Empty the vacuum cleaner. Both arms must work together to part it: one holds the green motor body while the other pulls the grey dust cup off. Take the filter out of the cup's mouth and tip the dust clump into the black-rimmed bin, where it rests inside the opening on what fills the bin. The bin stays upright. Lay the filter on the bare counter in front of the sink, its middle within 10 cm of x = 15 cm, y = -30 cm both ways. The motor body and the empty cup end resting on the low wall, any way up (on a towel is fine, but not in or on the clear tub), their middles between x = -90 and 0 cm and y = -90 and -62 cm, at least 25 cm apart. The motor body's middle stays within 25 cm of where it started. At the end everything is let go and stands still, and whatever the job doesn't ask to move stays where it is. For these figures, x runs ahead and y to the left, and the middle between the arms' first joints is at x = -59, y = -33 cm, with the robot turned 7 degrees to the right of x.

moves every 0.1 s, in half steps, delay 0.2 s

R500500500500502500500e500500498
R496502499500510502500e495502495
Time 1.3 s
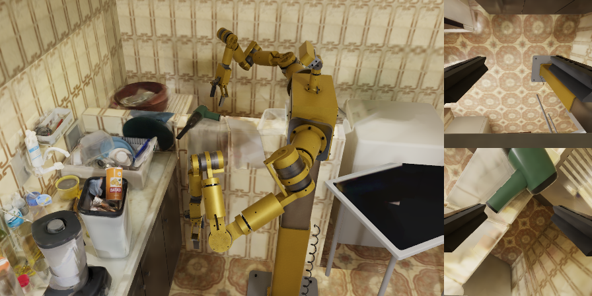C534 R491770761477597500452488587091e535726801 L478795526501600503513497599091e499749483

R494504497498520502500e492506489
R493506493496526501500e488510486
R492508489496532503500e485512480
R490510487497538505500e483512476
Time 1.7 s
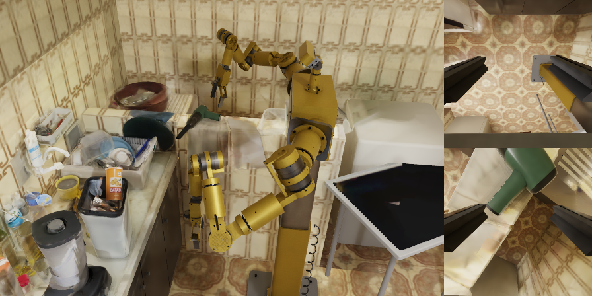C534 R490772760477597502465490593091e534727800 L478795526501600503513497599091e499749483

R490510483495540505500e482514474
R489510481495542505500e480514472
R489508481495542505500e480514471
R491506481493540505500e482514472
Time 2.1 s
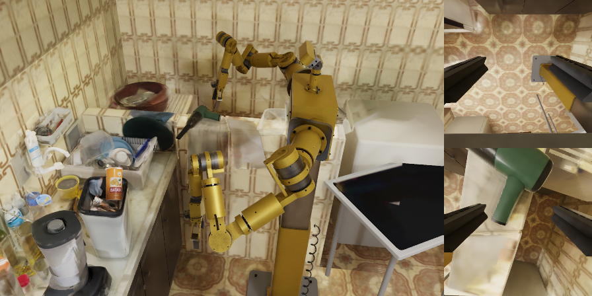C534 R489774758476597505492493599091e531729795 L478795526501600503513497599091e499749483

R491506481493538507500e484512474
R492506485495534507500e487510476
R494504487495528505500e489508479
R494502489496520503500e492504485
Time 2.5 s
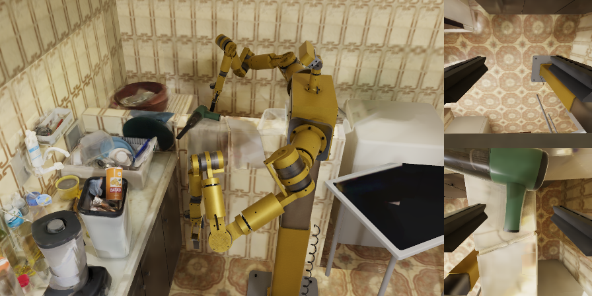C534 R487775755474596509524498597091e527731790 L478795526501600503513497599091e499749483

R495500493498512502500e495502491
Re497502496
hold
hold
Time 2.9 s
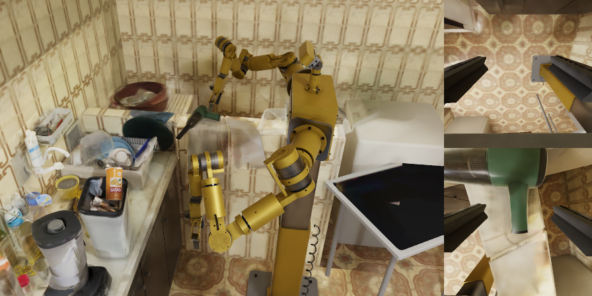C534 R487776753474596510537500593091e526733787 L478795526501600503513497599091e499749483

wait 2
R490520503e509512507
R477560507e527534517
R479570511e531536518
R497538508e516518510
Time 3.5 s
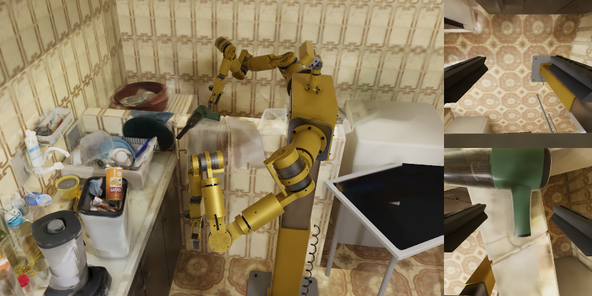C534 R484779752472596509537502593091e526734787 L478795526501600503513497599091e499749483

R505510505
hold
hold
hold
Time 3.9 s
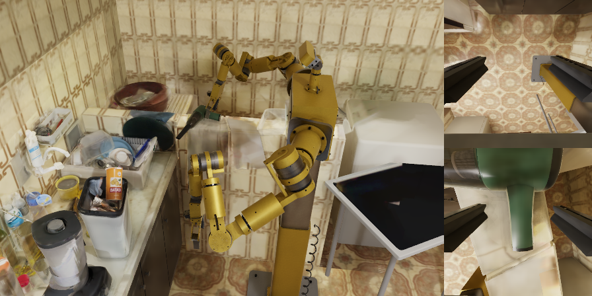C534 R483786753473596510537501593091e530738789 L478795526501600503513497599091e499749483

hold
R500500500500500500460
R498500500500500500460
R498500500500500500460
R500500500500500500460
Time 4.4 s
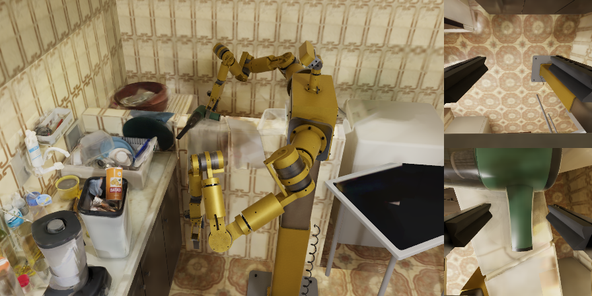C534 R483786754473596510537501593071e530738790 L478795526501600503513497599091e499749483

R500500500500500500460
R500500500500500500460
R500500500500500500460
R500500500500500500460
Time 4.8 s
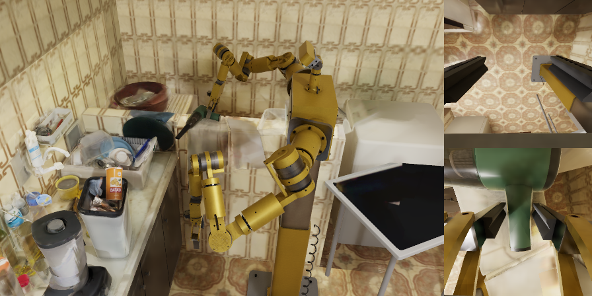C534 R483786754474596510537501593042e530738789 L478795526501600503513497599091e499749483

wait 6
R500490498
R499480496
R499476494
R497474494e494458513
R497484496e500464516
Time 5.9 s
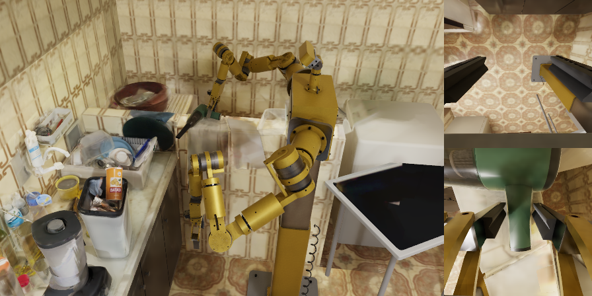C534 R483784754474596511538500593042e529737789 L478795526501600503513497599091e499749483

R499494506
hold
hold
hold
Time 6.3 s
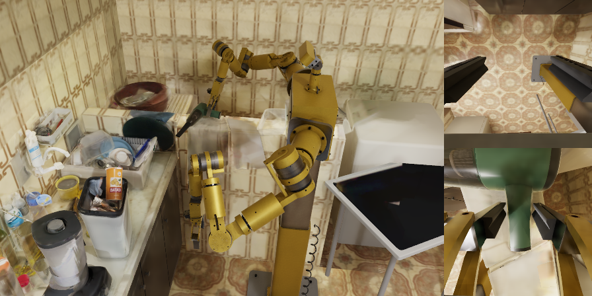C534 R483782753474596510536500593042e527732789 L478795526501600503513497599091e499749483

R496498482e490498487
R488496439496502499490e468494456
R480490388494500497490e447484421
R478480360e435468394
R483470361500498500490e440456385
R486466385505498503490e453452397
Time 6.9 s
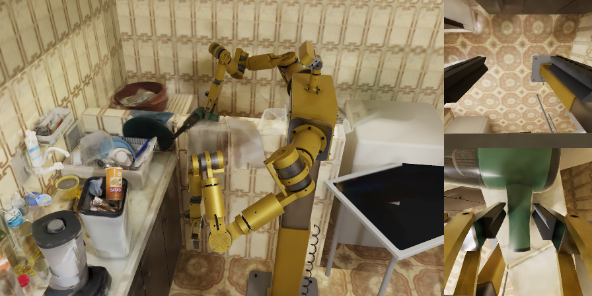C534 R481781739476597509539501592042e521730780 L478795526501600503513497599091e499749483

R492476428507498505490e472464431
R496486470e490484471
R499494492
hold
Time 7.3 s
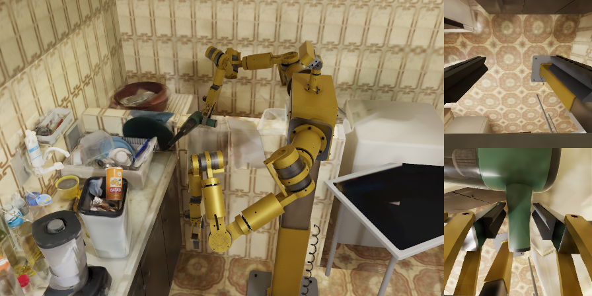C534 R478776719474596511539500592042e513723762 L478795526501600503513497599091e499749483

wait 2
L495502511500502502500e497500506
L482506543505510503500e489500522
L465510584507522507500e477500541
L449512624508532513500e468496563
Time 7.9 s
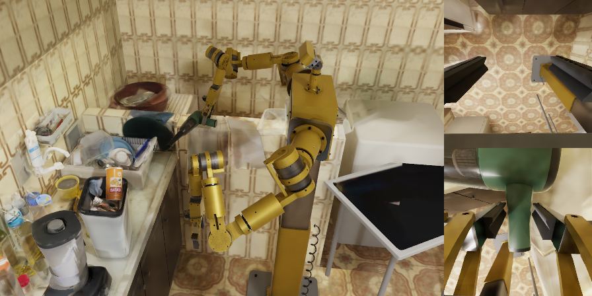C534 R478775719474596511539500592042e512722762 L477795528500600504515496599091e498749485

L437512658509542519500e463494584
L429506688510550525500e461490600
L425496714509558533500e463482614
L429484730504564544500e467474626
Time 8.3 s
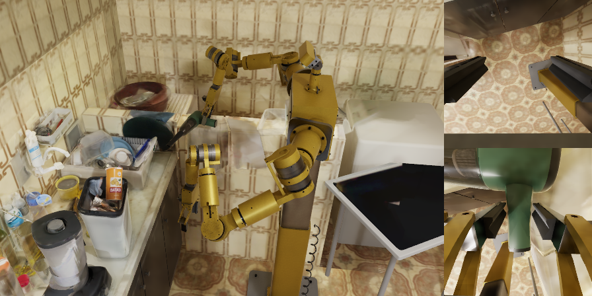C534 R478775719474596511539500592042e512722762 L465798556490599511541494591091e492748499

L440468749501570552500e476466635
L455450755496576559500e487460637
L477432758495580565500e497454636
L501418754494580570500e507452626
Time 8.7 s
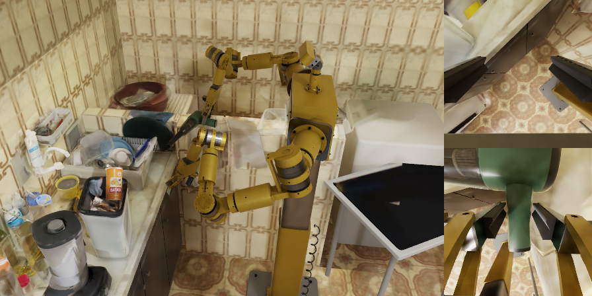C534 R478775719474596511539500592042e512722762 L448792613462588527582519553091e487741528

L529414740490576570500e519452621
L555414719487570568500e525454610
L573420688488564562500e527460589
L574432651491554554500e526468569
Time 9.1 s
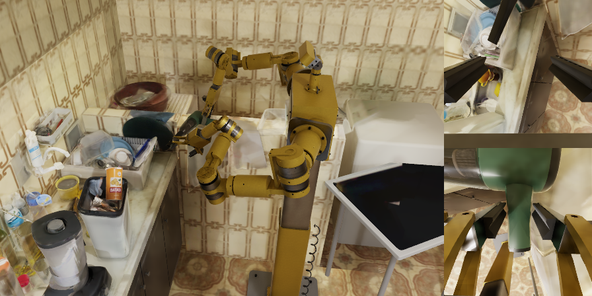C534 R478775719474596511539500592042e512722762 L451774663443565550576565502091e489732551

L563454606493538539500e521476550
L541474559495522523500e514484530
L517490522499508508500e506494511
L503498504
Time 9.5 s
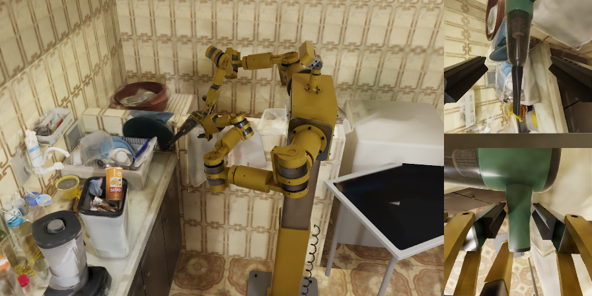C534 R478775719474596511539500592042e512722762 L463764686443552564552583479091e492727563

hold
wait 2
L497506506e503500506
L489520520e510502515
L477534536498498500500e520506528
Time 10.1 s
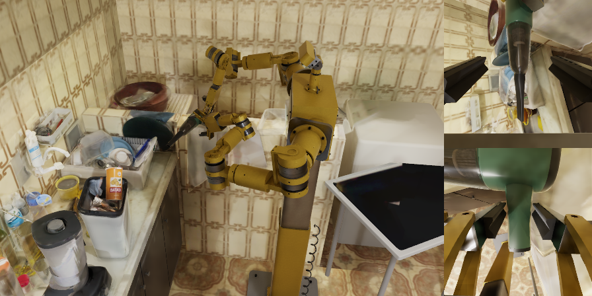C534 R478775719474596511539500592042e512722762 L464764688443550565549584477091e494726566

L466544547496498499500e530508538
L463546552e532508540
L458540548500496500500e534508540
L461532540e534506538
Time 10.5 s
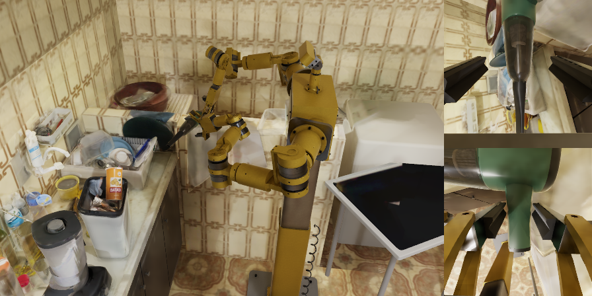C534 R478775719474596511539500592042e512722762 L458770696442551564549584477091e497727570

L472522532500498502500e528506528
L482510519e517504518
L495504507e507502507
hold
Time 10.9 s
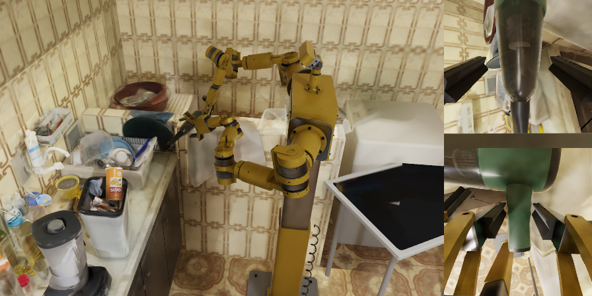C534 R478775719474596511539500592042e512722762 L450776704441550563549584479091e503728576

hold
hold
hold
L500500500500500502460
L500500500500500502460
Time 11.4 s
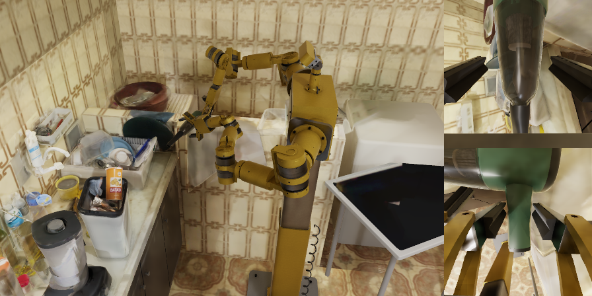C534 R478775719474596511539500592042e512722762 L450777705441550563549584478091e504728577

L500502500500500500460
L500500500500500500460
L500498500500500500460
L500500500500500500460
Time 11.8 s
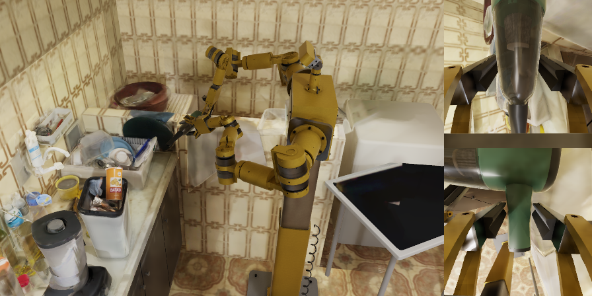C534 R478775719474596512540500592042e512722762 L450777705441550563549585478057e504729577

L500500500500500500460
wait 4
R504502512 L497500492
R507502521 L492500483
R507500521 L492500483
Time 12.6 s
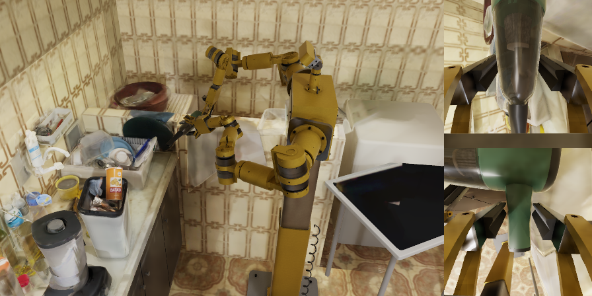C534 R478775719474596511539500592042e512722762 L450777705441550563549585478057e503729577

R505500523498502500490e510476541 L492500485
R504502532e513470551 L489500479502500500490
R502498532502500500490 L492498483e479490479
R498498527502498500490 L492498483502502498490e479488477
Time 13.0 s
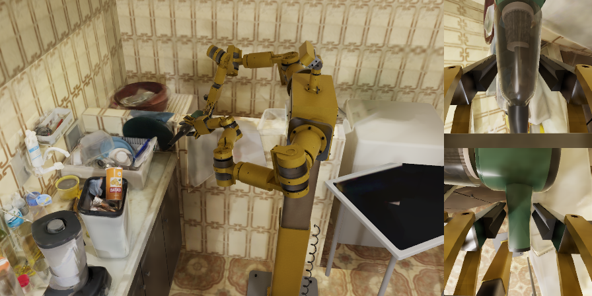C534 R480776723474596510538500593042e514720768 L450776702441550564548585478057e501729574

R496500527 L487492482504502499490
R497502525500498500490e513484535 L492496483
R495502523e515480536 L492496483506500497490
R492500531500496500490 L494494483507502495490
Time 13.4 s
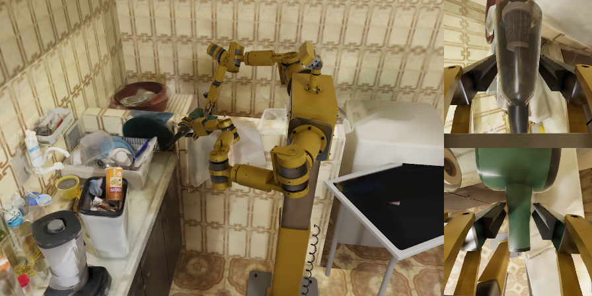C534 R479776728474596510536500593042e516718775 L448776698442549565549585479057e496729568

R493498525 L491498481505502495490
R493500525500498500490 L494494483507502495490
R489502524500494500490 L493490481509502495490
R491502521 L494494483508502497490
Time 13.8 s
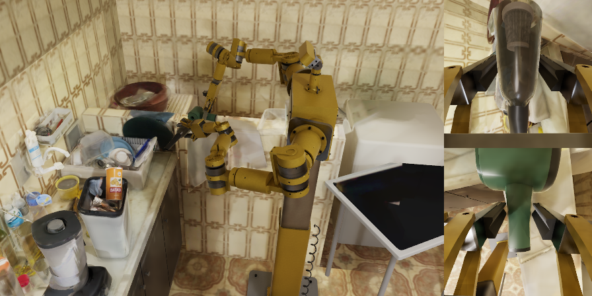C534 R478776733474596509533500594042e519716781 L448774696445548568551584483057e493730563

R491502521500498500490 L494494483509502495490
R487504524500494500490 L496490482511502492490
R489504522 L494492485509502495490
R491504521500498500490 L494492485511502494490
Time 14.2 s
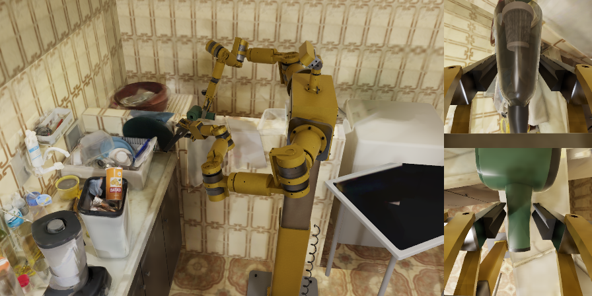C534 R476776737473596508528500596042e521716785 L447772693448544573554583488057e490733555

R487504522500494500490 L496490482513502494490
R489504520 L496494484509502495490e491508467
R489504520500496500490 L496494484509504493490e491508465
R487504522500494500490 L494486485513504494490
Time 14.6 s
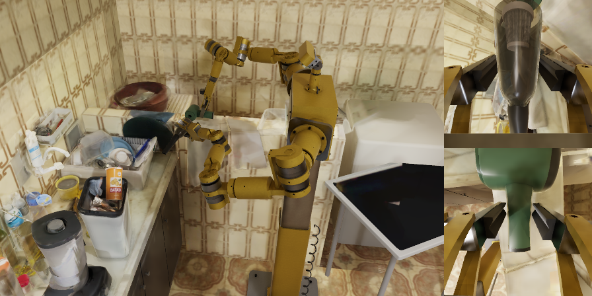C534 R473777741473596507524500597042e524716789 L447769690452540578557582494057e489737548

R489504520 L492490485511502494490
R488506518500496500490 L498496484511502492490
R486508518500494500490 L498488486513504492490
R489508520500496500490 L496494486511502492490
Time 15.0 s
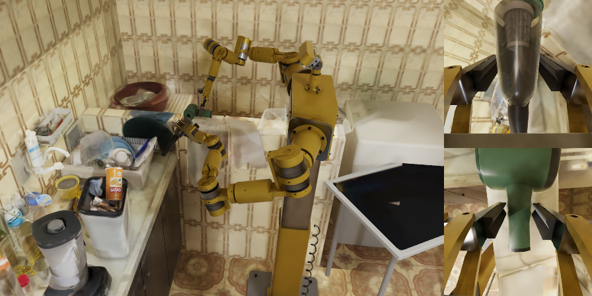C534 R471777745472596506520500598042e526716792 L447767688456535583561579499057e488741541

R490508516 L496492486511502494490
R490508516500498500490 L499492490511504494490
R490508514500496498490 L497494490509502495490
R492506513 L497494490509502495490
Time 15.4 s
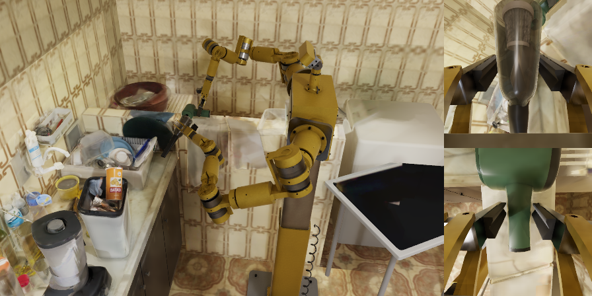C534 R468779748472596505516500599042e528716794 L447764686460529587565576504057e489745535

R493506509500498500490 L499494492509502495490
R493508509 L497496490507500495490
R495508509500498500490 L499496492505502495490
R497508506 L499496494506502497490
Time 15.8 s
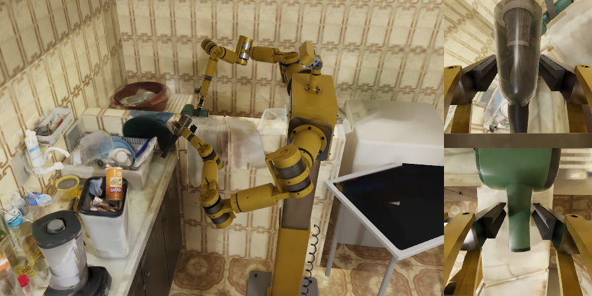C534 R466780750472596504514500599042e529717795 L447762684463524590567573509057e490749532

R497508506 L497496494506500497490
R497508506500498500490 L499498494505502495490
R497506505 L501498496
R499506504 L497498496504500499490
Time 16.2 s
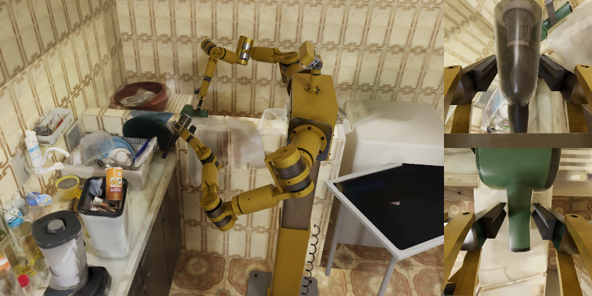C534 R465782752472596503512500599042e530717796 L447760683465521591569571511057e491751530

R498506502 L499496496
R498506502 L499500496504500497490
R498506502 L500496498
R500506502 L502498498504502497490
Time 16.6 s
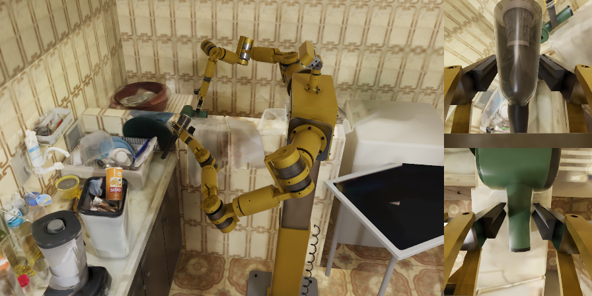C534 R464783752472596503512500599042e530718797 L447760682465519592570570512057e492753528

R500504502 L500496498
R500504500 L497498496502500498490
R498506500500498500490 L500496498
R498506502 L500498498504500497490
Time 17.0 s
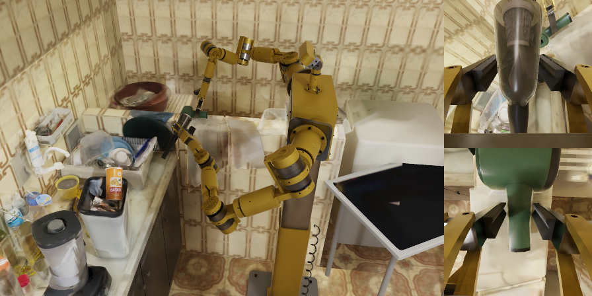C534 R464784753472596503512500599042e530718797 L447759682466517593571569513057e493754528

R500504502 L500498498
R500504502 L500500498504502497490
R498504502 L500496498
R498506502 L497500496
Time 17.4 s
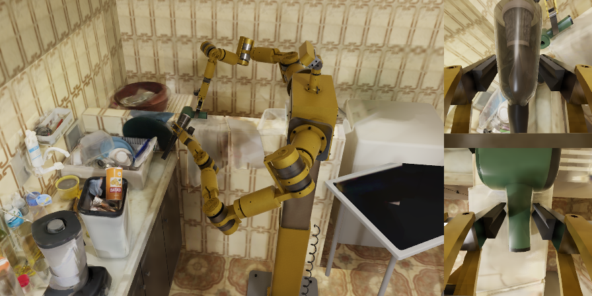C534 R464785753472596503511500599042e531718797 L447758681467515593572568515057e494755527

R500506500 L500498498502500498490
hold
hold
hold
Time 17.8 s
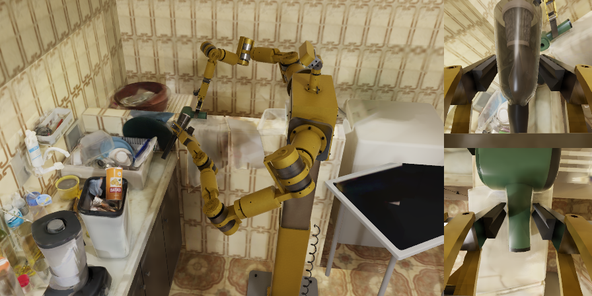C534 R463785753472596503511500599042e531719797 L447758681467514593573567515057e494755527

hold
R500500500498500500519
R500500500498500500519
R500500502500500500517
R500500500500500500505
hold
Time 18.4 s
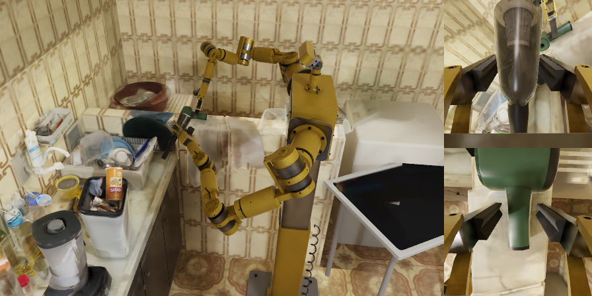C534 R463785753471596503511501599058e531718798 L447758681467514593573567515057e494756526

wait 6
R504474499e495488497
R510426501e487466492
R508416499e486462490
R497452496e491478493
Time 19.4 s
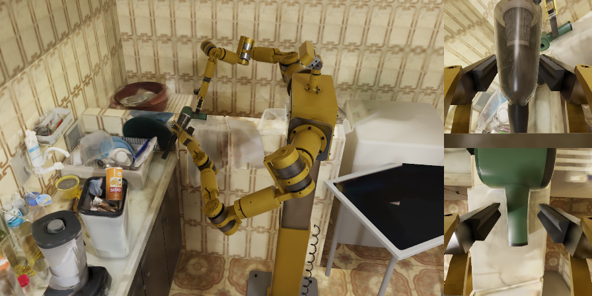C534 R465782754472596503512500599058e531717798 L447758681467514593573567515057e494756526

R497486496
hold
hold
hold
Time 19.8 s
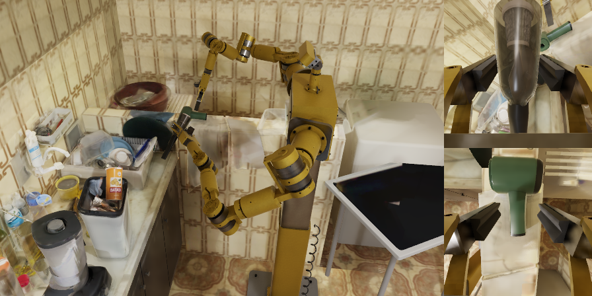C534 R465773754471596503512501599058e530713797 L447758681467514593573567515057e494756526

R497500494500496500500e500500500
R490498475496486503500e500502500
R485494448491472507500e503506504
R482490426489462512500e505508505
R479482410486454514500e505508505
R482472398484448518500e507510507
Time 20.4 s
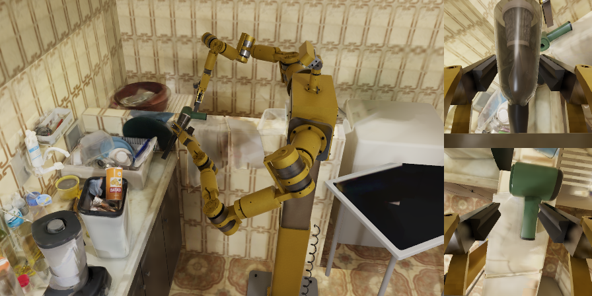C534 R462771745468594494495505600058e530714797 L447758681467514593573567515057e494756526

R485462391483446525500e507512507
R488450387482446527500e507512507
R495444392484448529500e507510505
R500436395484452530500e507510505
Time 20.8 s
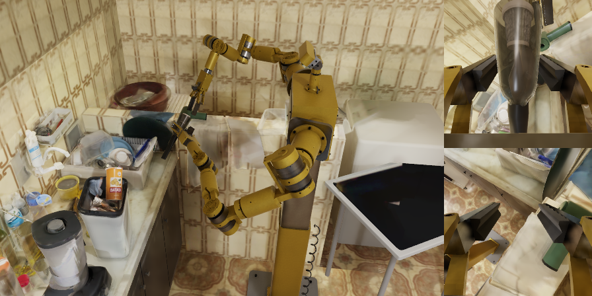C534 R458764721461586467454512588058e531716798 L447758681467514593573567515057e494756526

R503432407484458530500e507510507
R506436425486466528500e509510507
R508444440487474524500e507508507
R506458459491480519500e507506505
